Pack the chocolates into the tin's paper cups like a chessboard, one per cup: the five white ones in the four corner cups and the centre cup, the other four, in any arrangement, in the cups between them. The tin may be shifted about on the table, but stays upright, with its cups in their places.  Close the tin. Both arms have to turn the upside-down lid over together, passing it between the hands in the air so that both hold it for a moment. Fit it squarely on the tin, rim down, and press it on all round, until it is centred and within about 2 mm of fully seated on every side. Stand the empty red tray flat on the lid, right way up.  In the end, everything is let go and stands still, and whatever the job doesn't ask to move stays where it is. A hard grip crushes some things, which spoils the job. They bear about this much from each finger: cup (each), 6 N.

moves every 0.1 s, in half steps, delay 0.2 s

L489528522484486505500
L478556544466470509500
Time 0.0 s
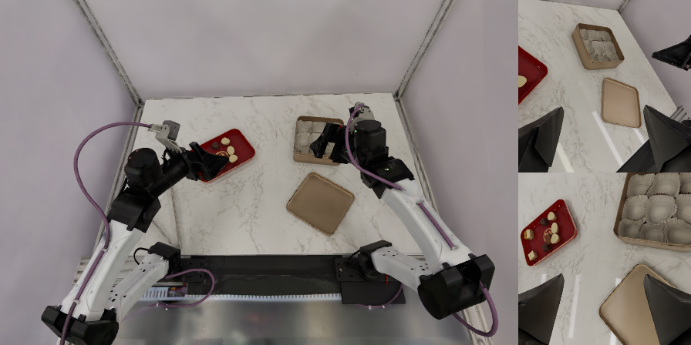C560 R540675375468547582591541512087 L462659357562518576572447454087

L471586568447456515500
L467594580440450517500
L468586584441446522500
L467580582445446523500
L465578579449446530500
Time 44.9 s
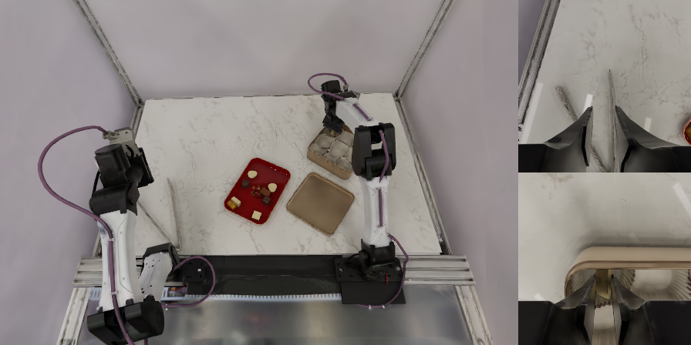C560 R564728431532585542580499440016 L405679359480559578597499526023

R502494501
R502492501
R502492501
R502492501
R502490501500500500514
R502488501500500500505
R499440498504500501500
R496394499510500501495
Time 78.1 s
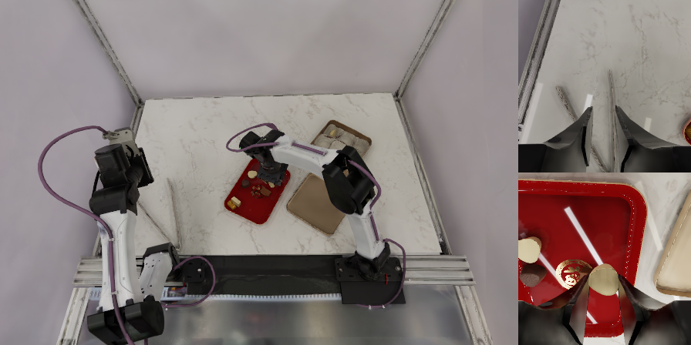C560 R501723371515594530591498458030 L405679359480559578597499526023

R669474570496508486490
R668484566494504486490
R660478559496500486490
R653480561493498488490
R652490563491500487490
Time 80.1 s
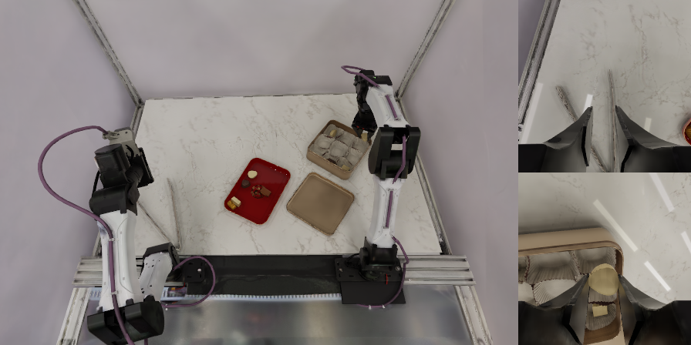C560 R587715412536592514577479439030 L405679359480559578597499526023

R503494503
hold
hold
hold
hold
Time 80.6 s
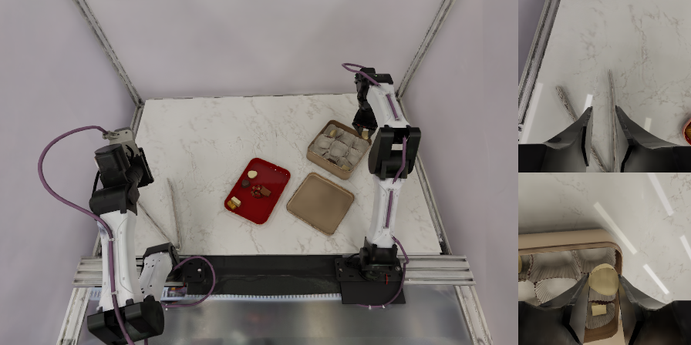C560 R588713413536592516578480441030 L405679359480559578597499526023

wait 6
R498506506507502498490
R497506511513502498490
R496524513513502498490
R501524519516502496490
R502520521518502497490
R502520521516502496490
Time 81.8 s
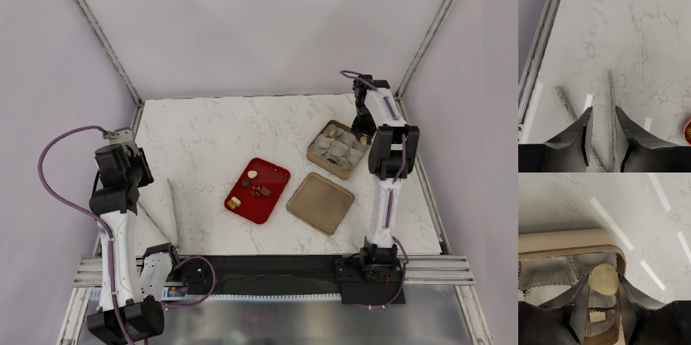C560 R587720411536593512578478442030 L405679359480559578597499526023

R502522515511502497490
R503526509507502498490
R503518509505502497490
R503508509505502497490
R503500511507502498490
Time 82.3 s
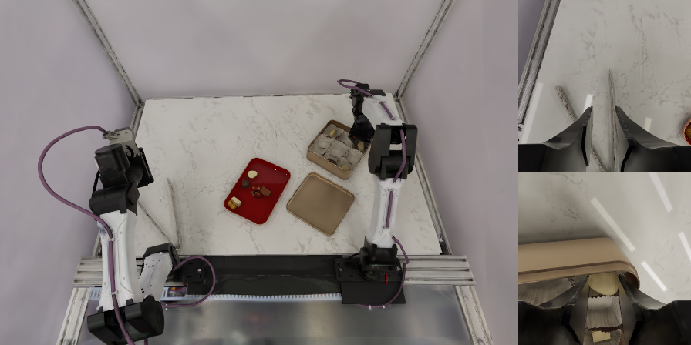C560 R587728411536593512578478442030 L405679359480559578597499526023

R503500511505502497490
R503500509505502497490
R504500507
R504498507
R503500505
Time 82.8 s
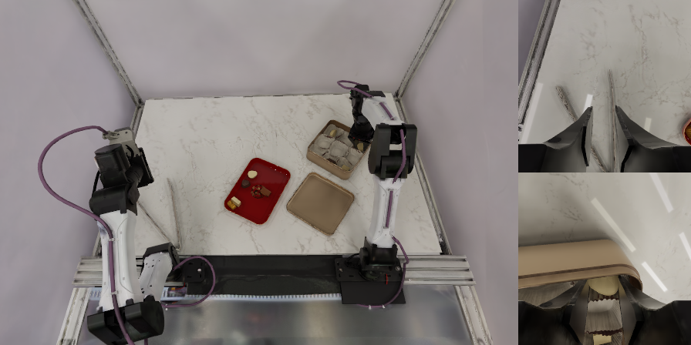C560 R587729411536593513578478441030 L405679359480559578597499526023

hold
hold
hold
hold
hold
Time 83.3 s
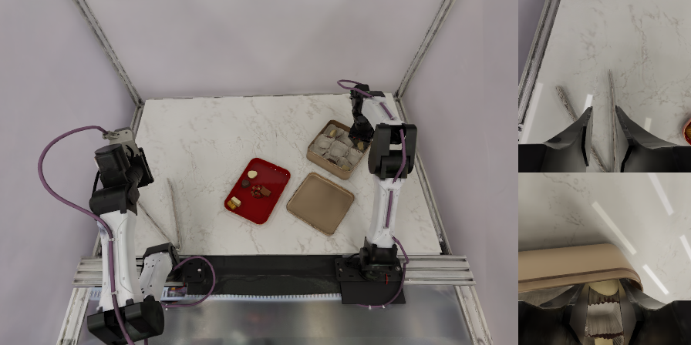C560 R588729412537592514578478441030 L405679359480559578597499526023

hold
R498496499500500500514
R500492500500500500505
R496448501504500499500
R493404502508500500500
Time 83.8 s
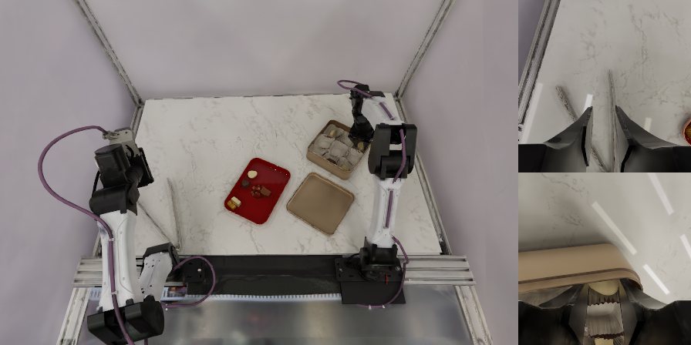C560 R588729412537592514577478440032 L405679359480559578597499526023

R478360491508492502500
R459326483507486504500
R411352469512462508500
R370394459515440513500
R339442432507424517500
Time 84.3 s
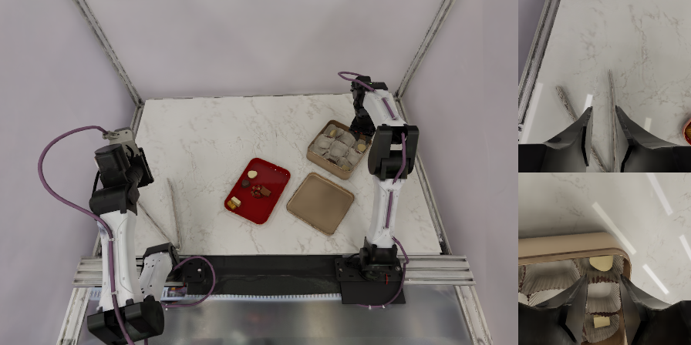C560 R586717412537592516578479441034 L405679359480559578597499526023

R327470431502414520500
R327482435502412520500
R332484434502412520500
R332480434506412521500
R329476438508410523500
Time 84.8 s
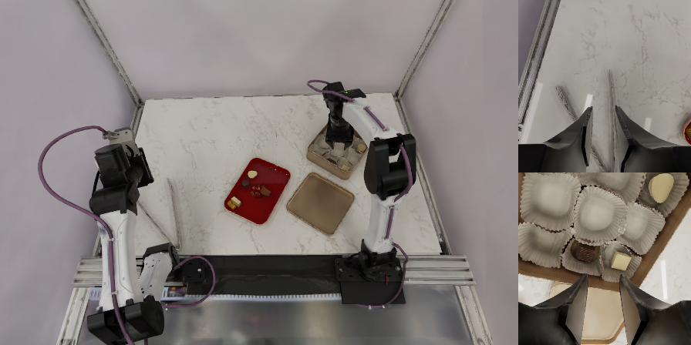C560 R557711397522594527596484479034 L405679359480559578597499526023

R329480436508410523500
R327484435508410523500
R329504429502410521500
R330516425499410518500
R333514424499410518500
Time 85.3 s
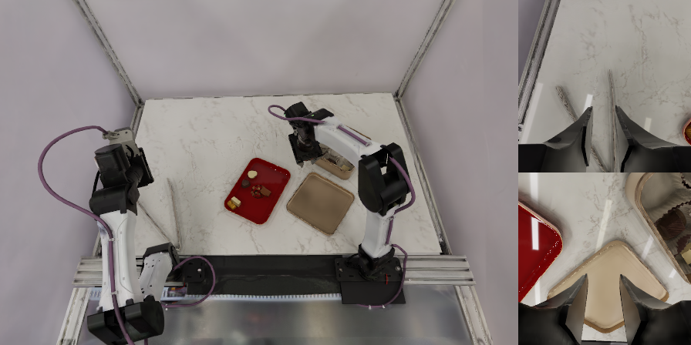C560 R530713384502595531596490525034 L405679359480559578597499526023

R335516423497410518500
R365516436496426513500
R389510452497440511500
R425492479500462513500
R448478499502476513500
